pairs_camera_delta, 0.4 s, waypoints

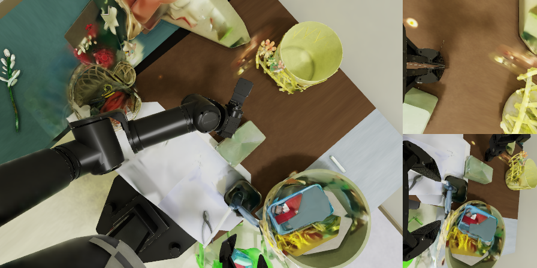R 142 328 621, 34 -40 85, 78 63 -2, 92. L 112 -93 832, 15 -23 96, 90 43 -3, 2. Camera 840, 0 -7 -100

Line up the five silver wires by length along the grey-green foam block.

L: position x=-2 y=-5 z=-17 rotation rx=+0.3 ry=+2.2 rz=+25.1 grip=-2
